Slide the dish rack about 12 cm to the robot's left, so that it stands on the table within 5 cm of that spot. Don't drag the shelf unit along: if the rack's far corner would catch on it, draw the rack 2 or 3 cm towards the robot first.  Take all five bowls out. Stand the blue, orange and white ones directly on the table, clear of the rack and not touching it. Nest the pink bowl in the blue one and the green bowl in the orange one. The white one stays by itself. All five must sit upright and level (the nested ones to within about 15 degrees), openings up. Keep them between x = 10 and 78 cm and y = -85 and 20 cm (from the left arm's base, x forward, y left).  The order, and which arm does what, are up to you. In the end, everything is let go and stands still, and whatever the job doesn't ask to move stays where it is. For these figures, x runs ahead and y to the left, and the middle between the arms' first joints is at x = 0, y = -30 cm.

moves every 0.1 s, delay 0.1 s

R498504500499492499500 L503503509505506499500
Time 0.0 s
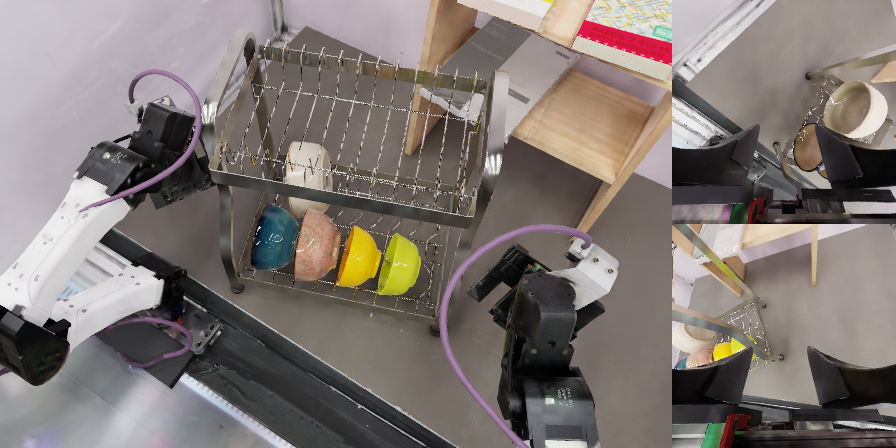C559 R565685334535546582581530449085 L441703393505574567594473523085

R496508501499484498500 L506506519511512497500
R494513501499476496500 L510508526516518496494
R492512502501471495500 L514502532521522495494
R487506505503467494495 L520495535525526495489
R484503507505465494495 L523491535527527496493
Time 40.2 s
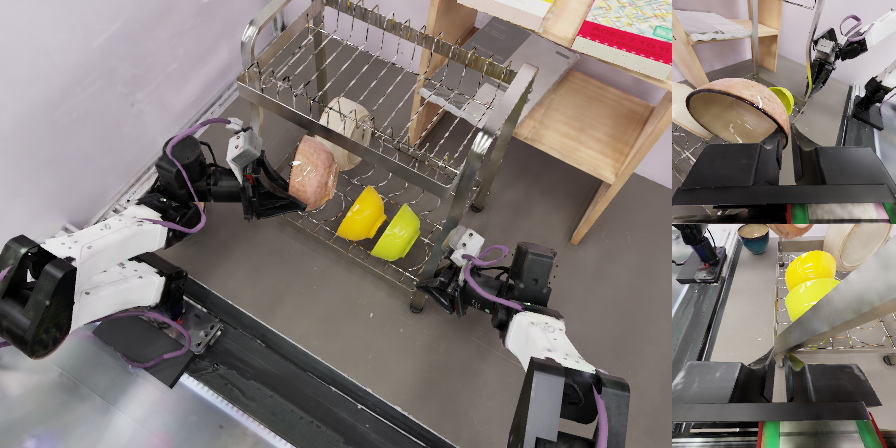C559 R535721353420530552555503583013 L488696378600501500500484401010

L443519465504493545491
L436521462504494548491
L442524464501496543491
L437528464499497544491
L435529467498497544491
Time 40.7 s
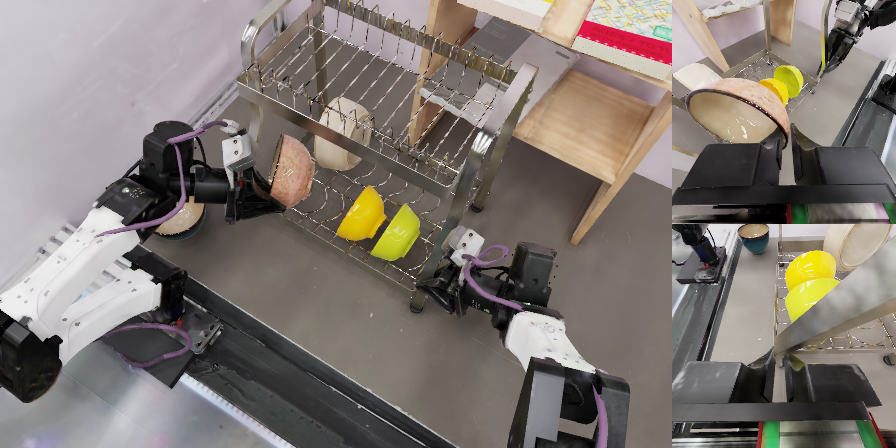C559 R535721353420530552555503583013 L477695375594530514515499401010

L435530474497497543491
L438532481496497542491
L440532489495497539491
L443528494495497537491
L444523498495498535491
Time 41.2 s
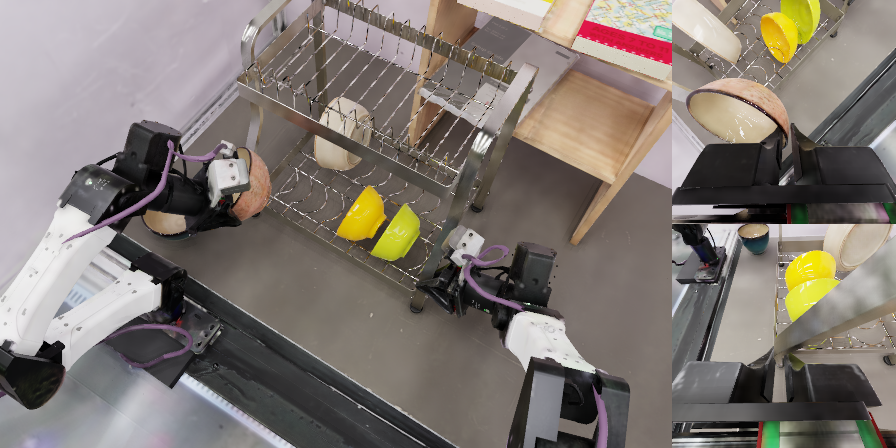C559 R535721353420530552555503583013 L458702373571566524520513403010

L446519499496499533491
L447517501496500532491
L447516502495500531491
L461512497494501523491
L462511498493501523491
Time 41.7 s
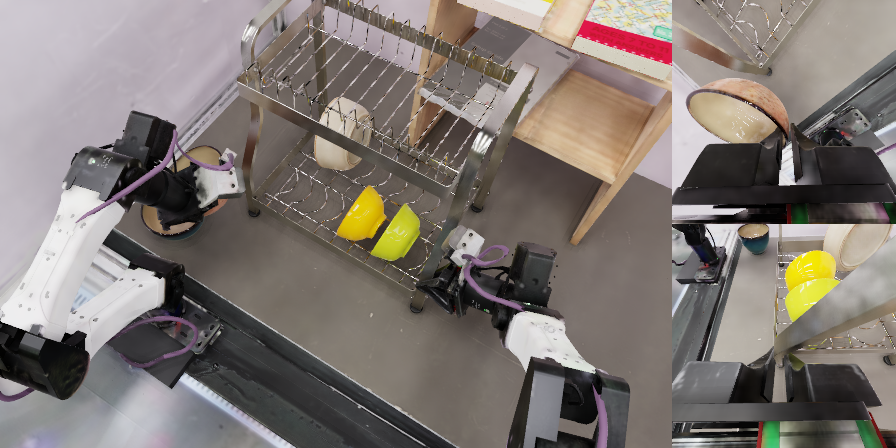C559 R535721353420530552555503583013 L440708379542586530519524405010

L462511499494501522491
L466510497493500519491
L466514497492499518491
L470516495492500516491
L472519494491500515491
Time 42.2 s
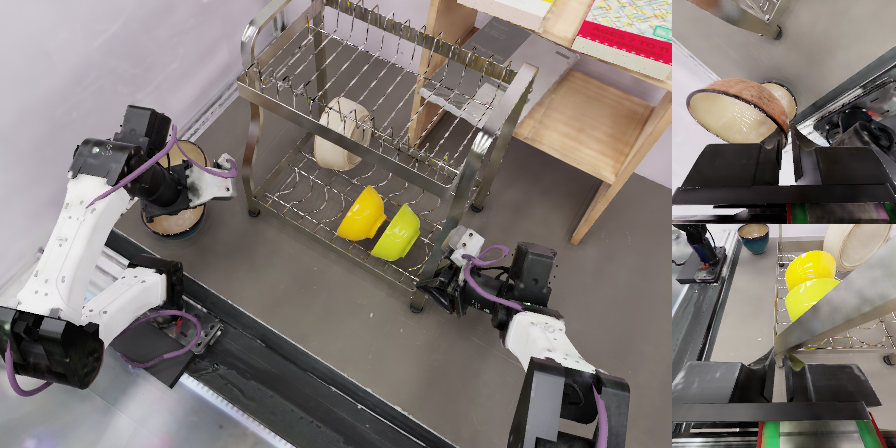C559 R535721353420530552555503583013 L430710383522592533514531406010

L476520493491499513491
L480519492490499511491
L485515491491499508491
L488515489491499506491
L491517488491499504491
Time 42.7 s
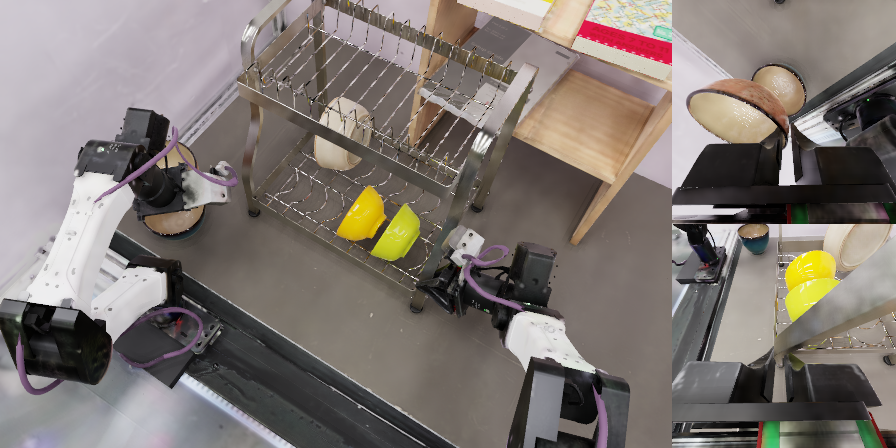C559 R535721353420530552555503583013 L423713386511593534510533406010

L493519486490499503491
L493519486490498502491
L494517486491498502491
L495515486491498502491
L496512486491498501491
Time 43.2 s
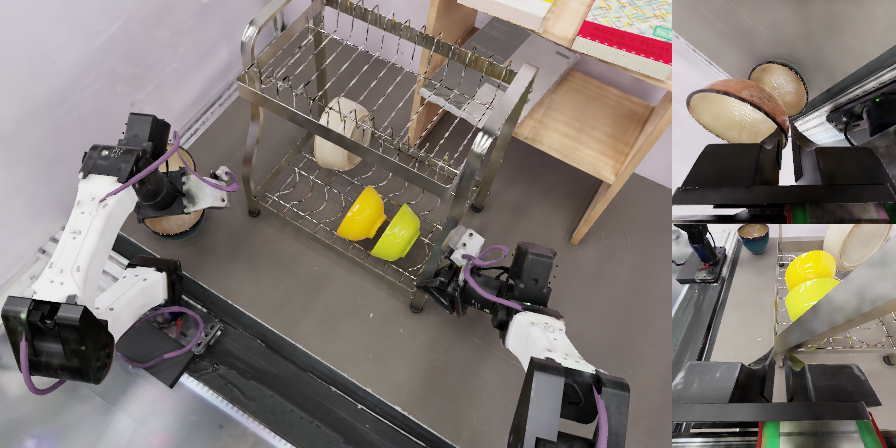C559 R535721353420530552555503583013 L422717386509594534509533406010

L497510485490499501491
L497509484490498500491
L497509483490499500491
L497509483490498500491
L498509483490499500491
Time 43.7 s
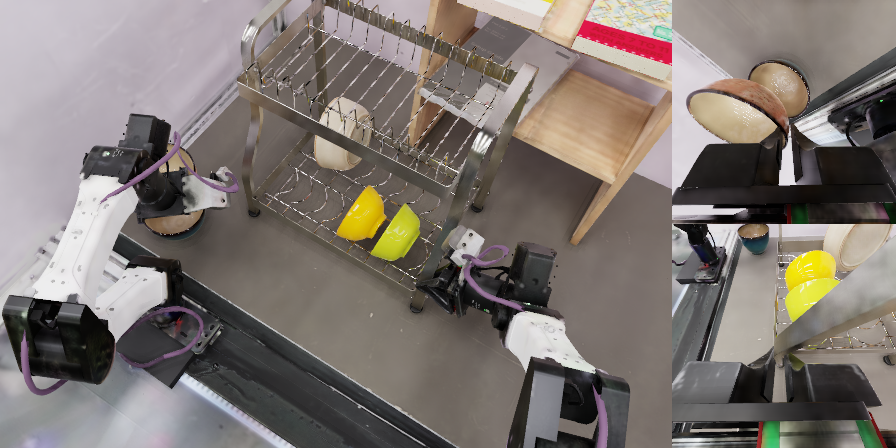C559 R535721353420530552555503583013 L422717386508594534509533406010

L499509484491499500491
L499507487493499500491
L500504491495499500491
L500501495
hold
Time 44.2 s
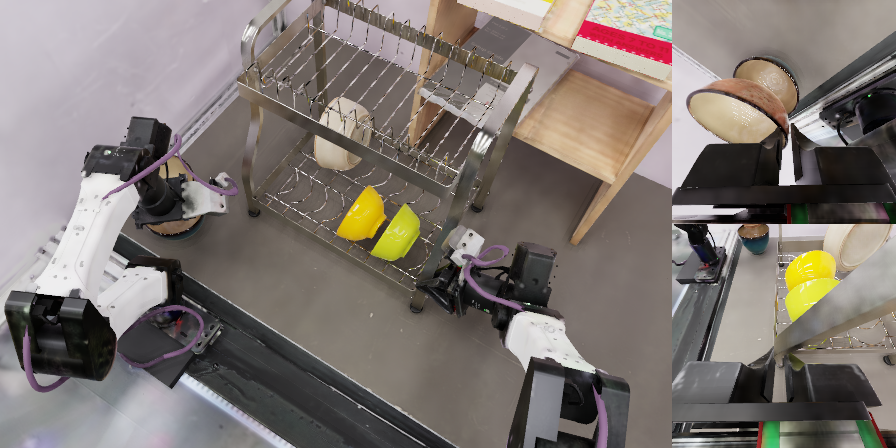C559 R535721353420530552555503583013 L421720382507596526509525404010

hold
L501499501
L501499502
L501499502
L501499502
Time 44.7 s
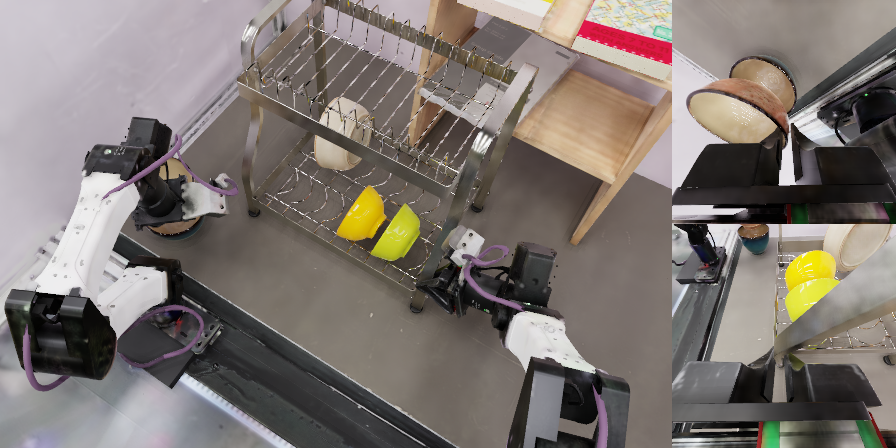C559 R535721353420530552555503583013 L421720382507597525510525404010

L501499502
L501499502
L501499502
L501499502
L501499502
L500499502
L500499502
L500499502
L501499502
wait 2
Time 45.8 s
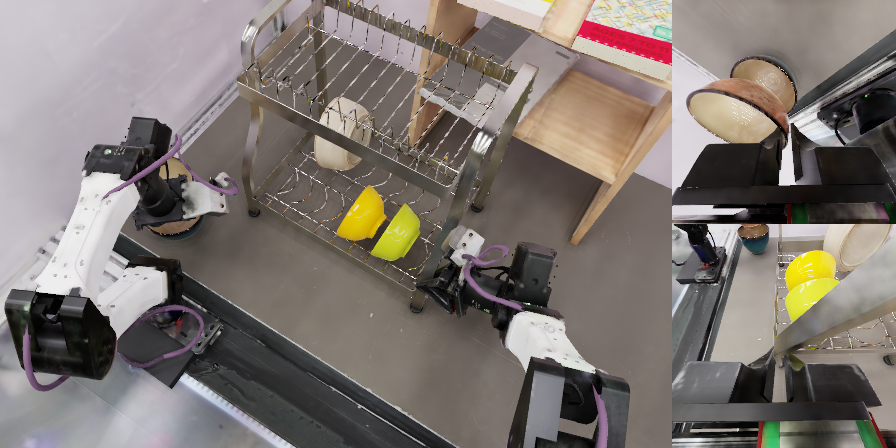C559 R535721353420530552555503583013 L421720382507596526511525404010

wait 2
L503503500499502500491
L506507500497503500491
L506511500497503500491
L504515499497501500491
L501513498
L499513497
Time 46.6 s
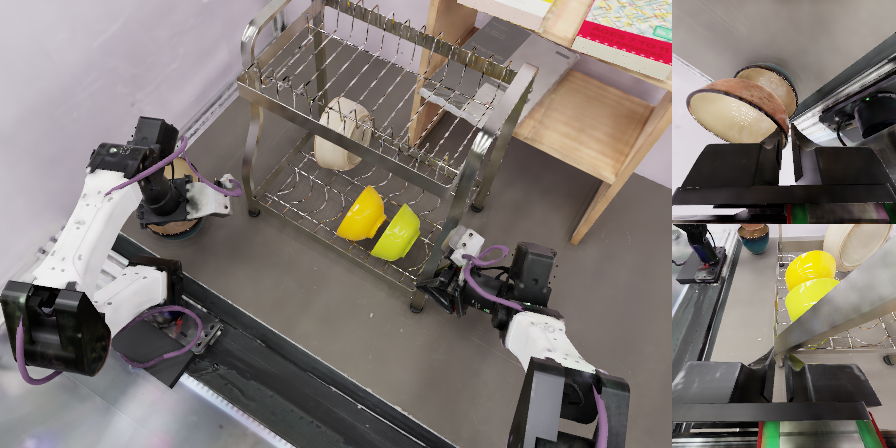C559 R535721353420530552555503583013 L423722383508597524508524403010

L499512498
L499513497
L499514497
L499514497
L499513497
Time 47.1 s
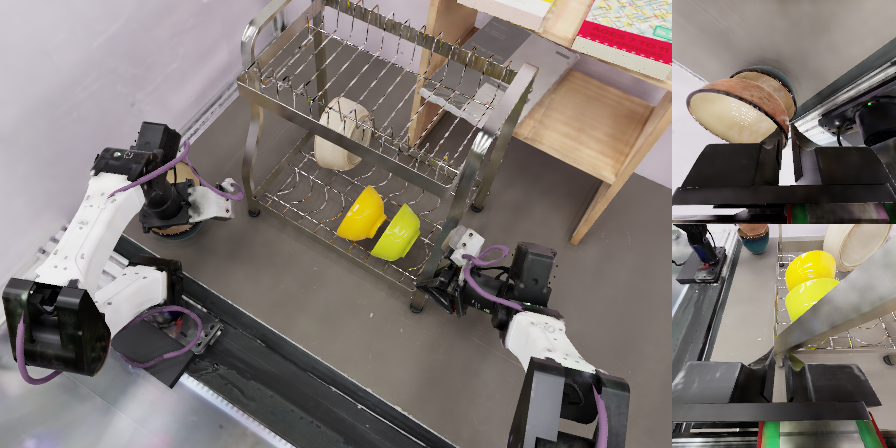C559 R535721353420530552555503583013 L423725383508597524508524403010

L499510497
L499507497
L499506497
L499506496
L499505496498499500523
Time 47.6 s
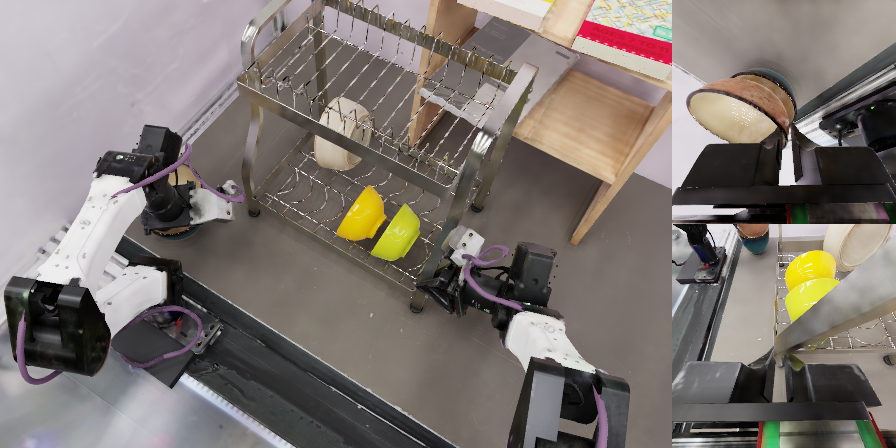C559 R535721353420530552555503583013 L423727383508597524508524403010

L499503497499500500523
L499502498499500500521
L499502496
L499503495
L499503494497500501500
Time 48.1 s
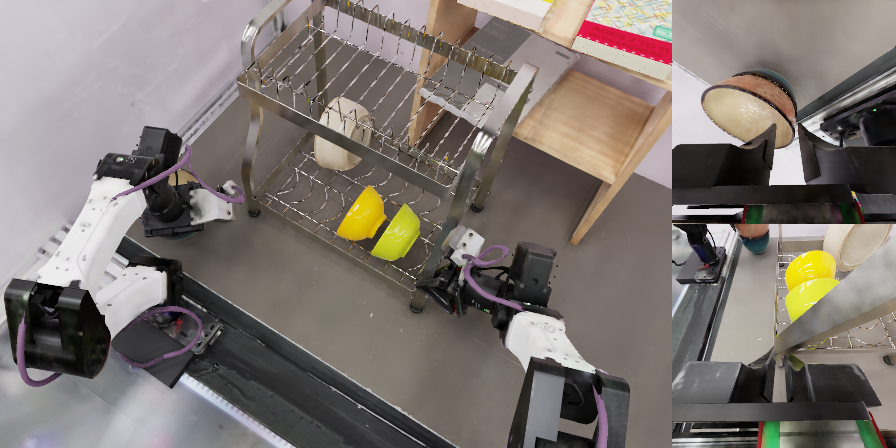C559 R535721353420530552555503583013 L423727384508596526508525404032

L499503494497500501500
L499503495
L499502495
L499501497
L499501498
hold
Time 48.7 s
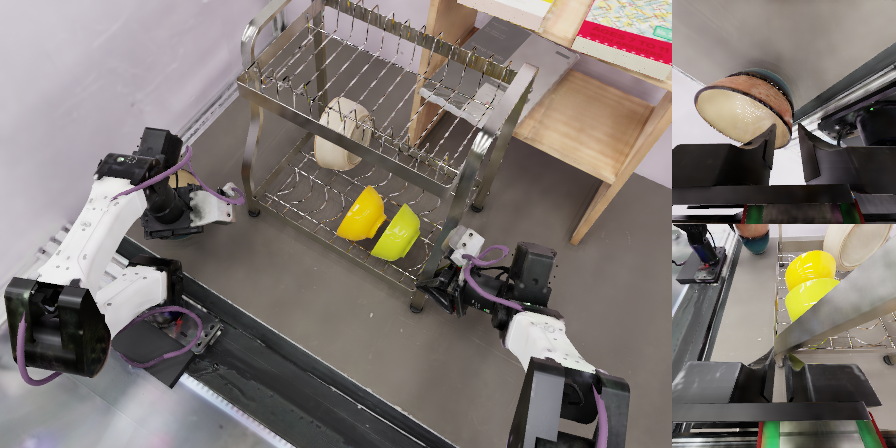C559 R535721353420530552555503583013 L423727383508597524508523403032

hold
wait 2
L500486499
L500472498
L504457497500500497500
L508445500501499495500
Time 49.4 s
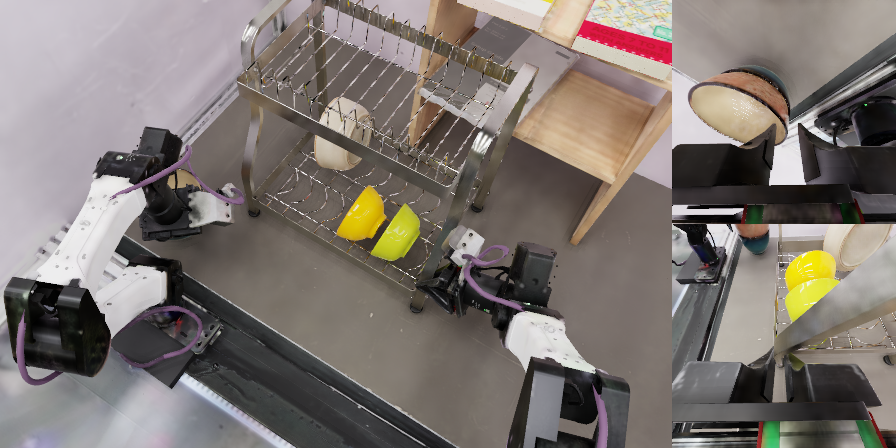C559 R535721353420530552555503583013 L422723382507597522509522403032

L523456497498497488500
L536471493494495482500
L548487492491494476505
L553492493491492474505
L556494497492490472506
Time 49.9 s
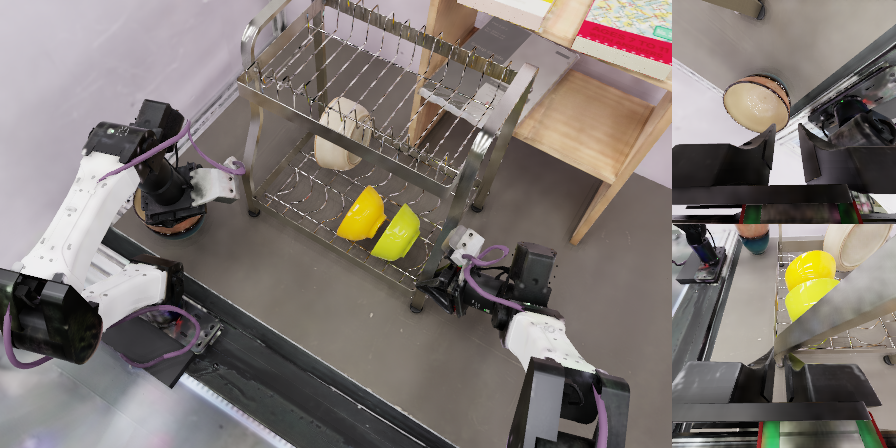C559 R535721353420530552555503583013 L432714380520597516516513402036

L559494500494489471500
L560495505495488469500
L561497506494489469500
L561500505493490469500
L562500504492491469500
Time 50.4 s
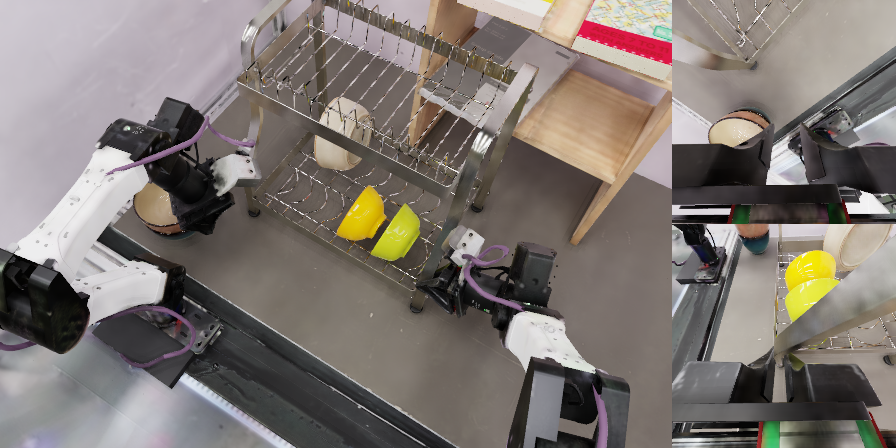C559 R535721353420530552555503583013 L447715379542590511528499404038

L563497505492491469505
L563493507493491468505
L564489509493492468505
L564486510493492467500
L564483511493493467500
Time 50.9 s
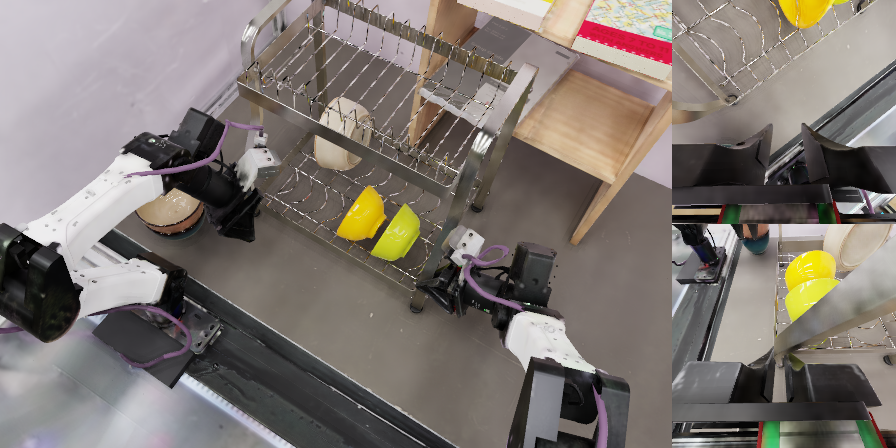C559 R535721353420530552555503583013 L465719378564577506537476410043

L563480512493493466500
L562477513494494466500
L561474514494495466500
L548473513498497473500
L544472513499497474500
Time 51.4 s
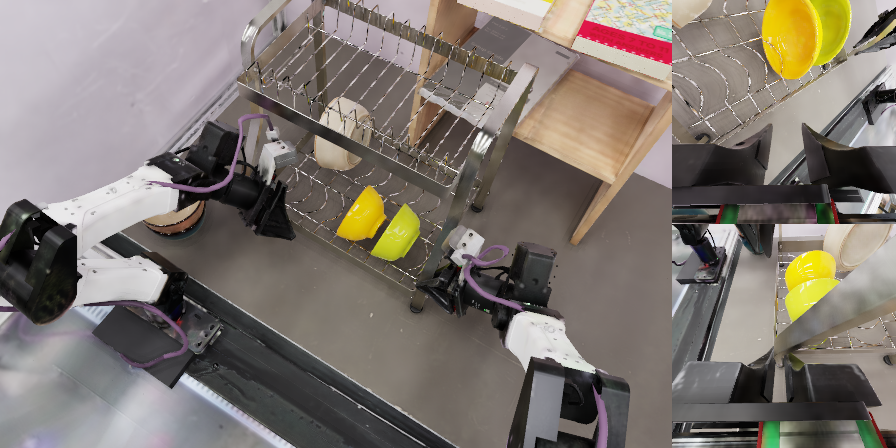C559 R535721353420530552555503583013 L484720380583555505537452421044

L539472512500498475500
L537475510500499476500
L530477508501500480500
L527474508503500481500
L524474507504500482500
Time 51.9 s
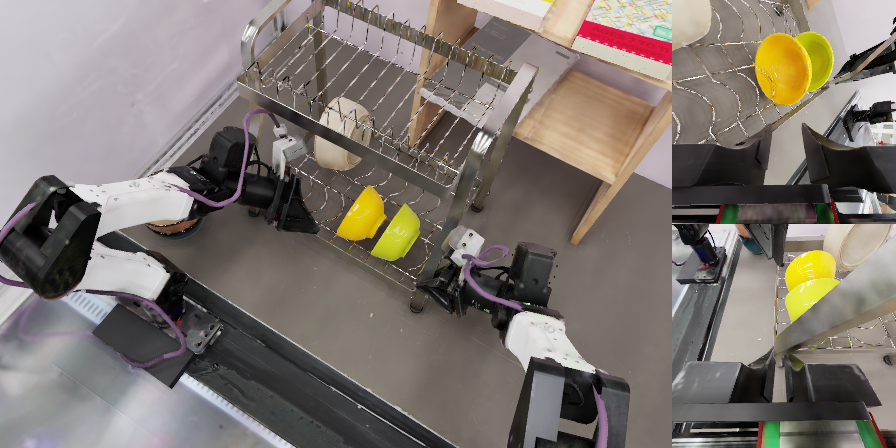C559 R535721353420530552555503583013 L493719382591541508533441426044

L522477505503501483500
L520479504503501485500
L519479504503501485500
L518478504504501485500
L517479503504501486500
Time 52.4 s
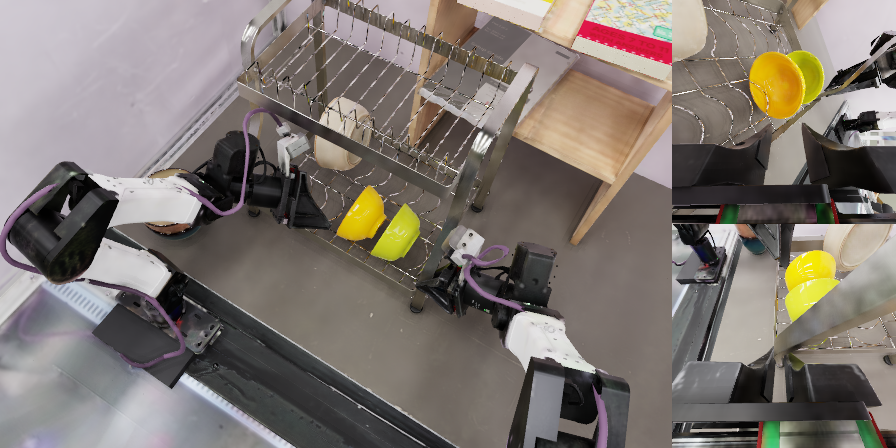C559 R535721353420530552555503583013 L498718383594532509529435430044

L514479503505502488500
L511479503506502490500
L508480504507502491500
L506482502507502493500
L505484502507502493500
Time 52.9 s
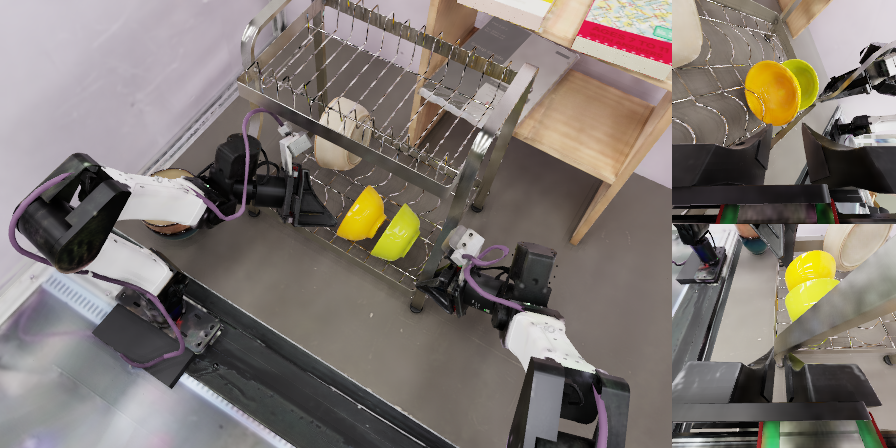C559 R535721353420530552555503583013 L500717384596527509526433431044

L505486501506502494500
L504486501506502495500
L503489500504502496500
L502493500503502497500
L502494500502501498500
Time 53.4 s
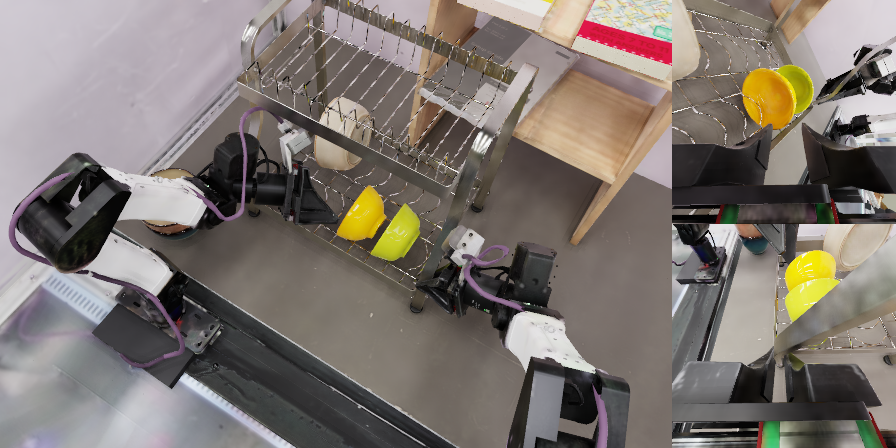C559 R535721353420530552555503583013 L501714384597523509522434428044

L501496501
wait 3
L508499501
L516499501
L522500501
L526501506
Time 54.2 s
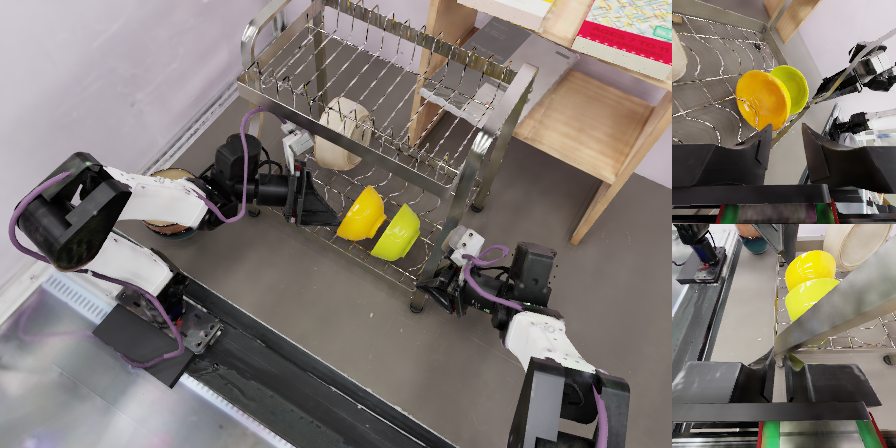C559 R535721353420530552555503583013 L504714381597522505519435427044

L526500510501495500500
L525499511502495499500
L524498511502495499500
L523498512502495499500
L517498512501495499500
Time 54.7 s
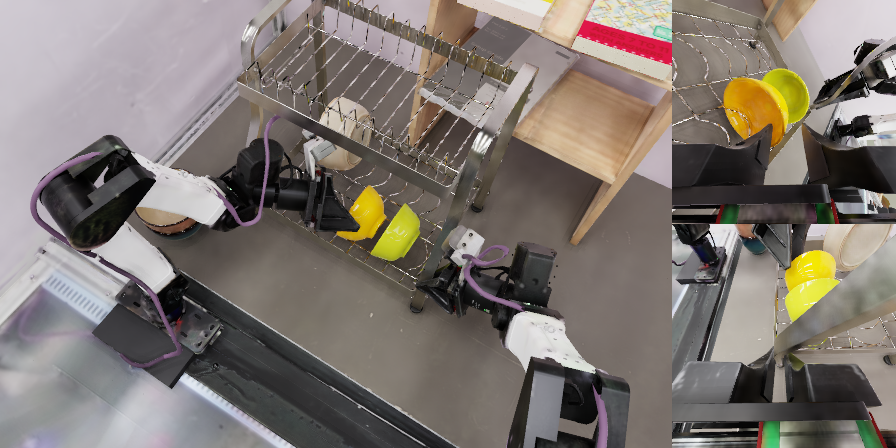C559 R535721353420530552555503583013 L511716381597523505519435427044

L511497511501495499500
L506496511501496499460
L505496510501496499460
L505497509501497499468
L502502504498498501488
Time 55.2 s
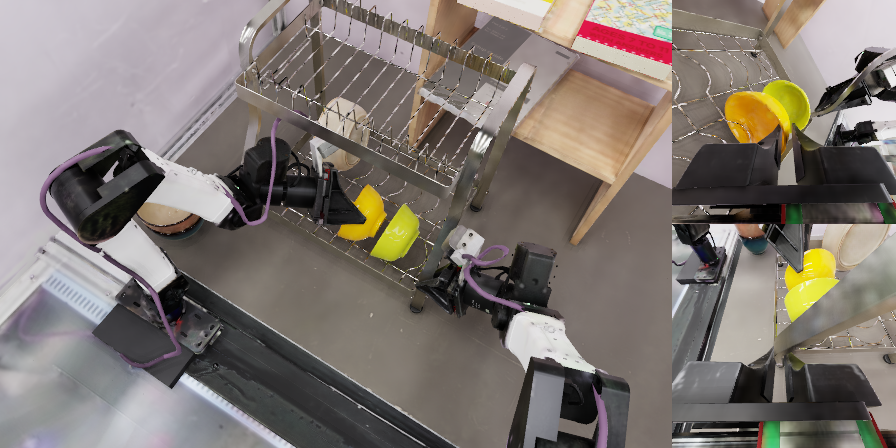C559 R535721353420530552555503583013 L514715383597522508520436425012

L502502504499498501488
L502502504499498501488
L497498507495498494490
L491494509491499487490
L486490511488499482490
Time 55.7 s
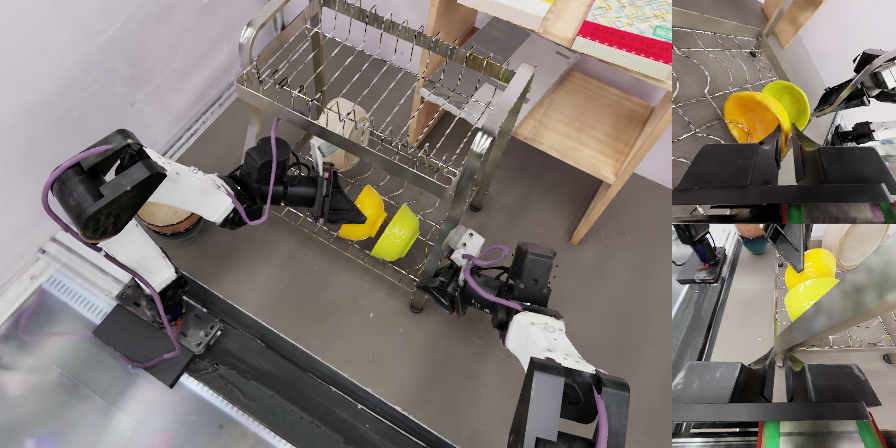C559 R535721353420530552555503583013 L514714383598520507518434427011

L482486512488498479490
L480483512492497483491
L481481512496497488491
L487480508499497492491
L492479506502496493491
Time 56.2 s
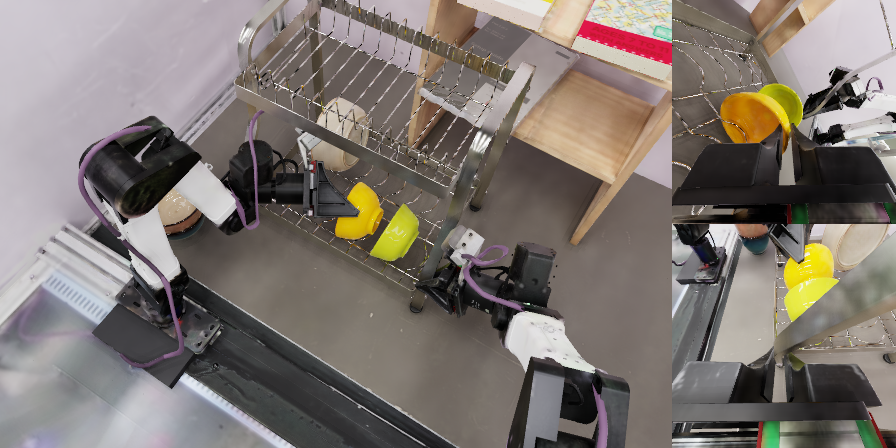C559 R535721353420530552555503583013 L511713385600505503506420440010

L499477502504496492491
L503475499504496492491
L503475499505496492491
L505474498506497492491
L506475496506498492491
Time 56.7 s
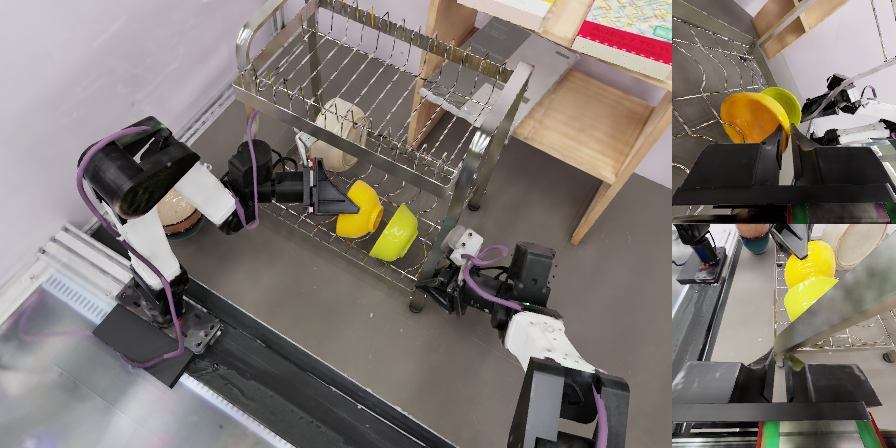C559 R535721353420530552555503583013 L512711386600504507508418444010

L507476495506499492491
L507476496507499492491
L507475497507499492491
L507475498507498492491
L508474498508498492491
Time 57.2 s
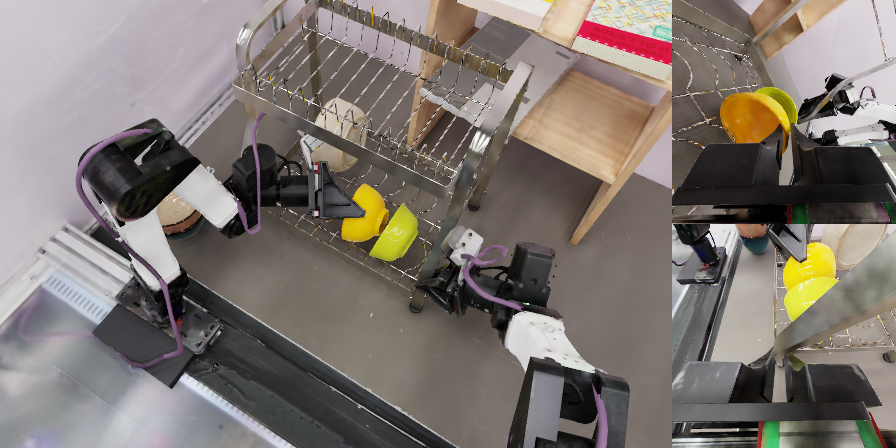C559 R535721353420530552555503583013 L514711383600504507508417444010

L506474499507499493491
L505474499507500493491
L503475499507501493491
L502477501507500493491
L501478501507500493491
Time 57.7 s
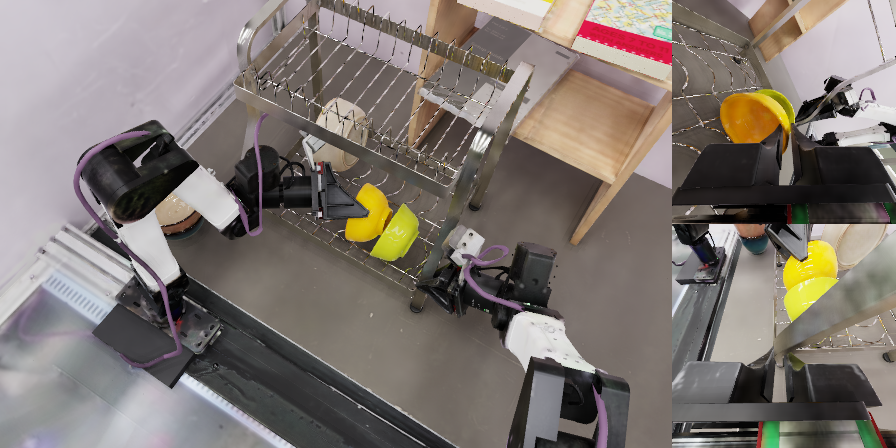C559 R535721353420530552555503583013 L515710383600504508507418444010

L501479501507500493491
L501480501506500494491
L502483501505500495491
L501488501504500496491
L501494501503500498491
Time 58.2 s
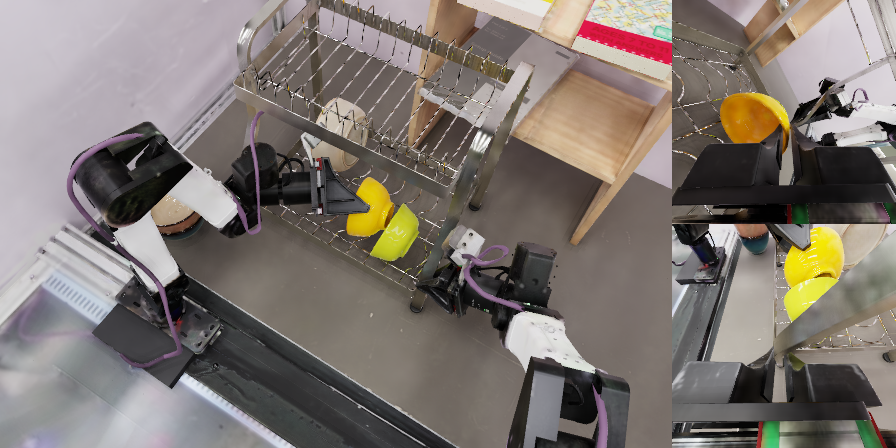C559 R535721353420530552555503583013 L515705383600498508503420440010

hold
L500502500
L500503500
L500503500
L489498497505496500491
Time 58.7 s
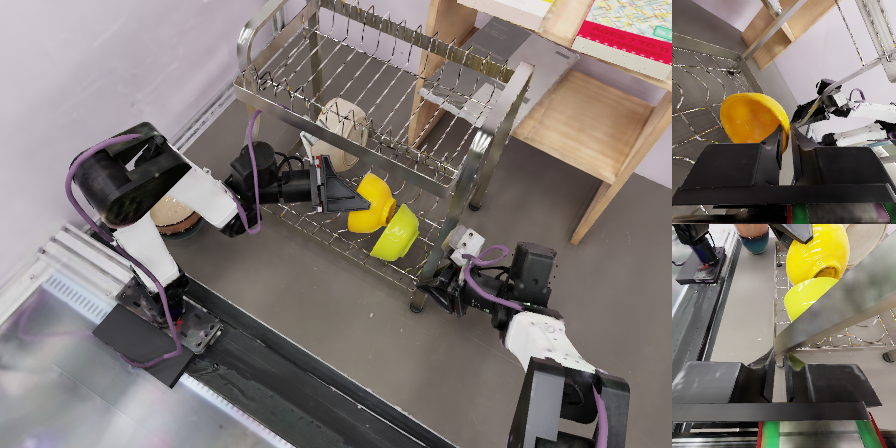C559 R535721353420530552555503583013 L515704383600497508503421439010

L477493494511492499491
L471492485516490499491
L471497477518489501491
L480505473517491505491
L486514474515492510491
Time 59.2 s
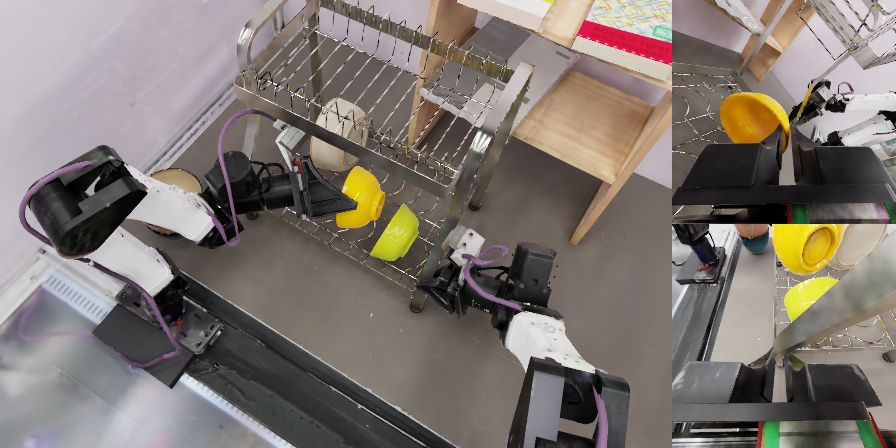C559 R535721353420530552555503583013 L508694375598486512500436423010

L491520475514493516491
L494525475515494522491
L497534474514496528491
L501538475514497532491
L505539479514498534491
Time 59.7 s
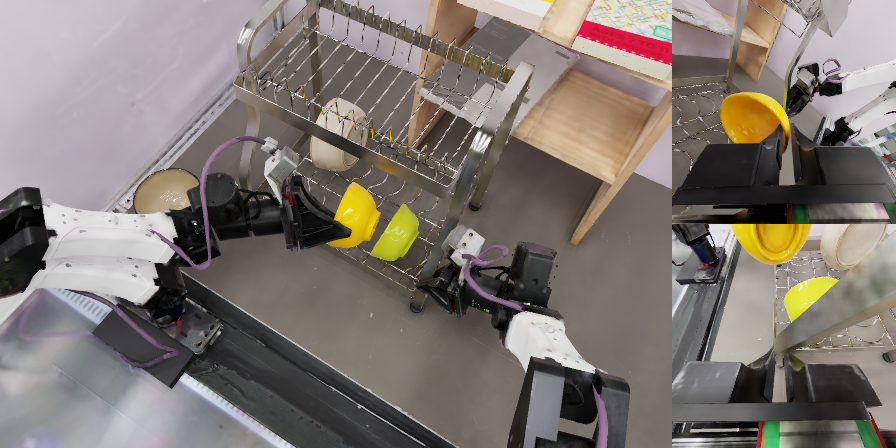C559 R535721353420530552555503583013 L507690360599493508504455411010

L505540480514499535491
L505542480515500535491
L505542481515500535491
L507543480515501534491
L507542481516501534491
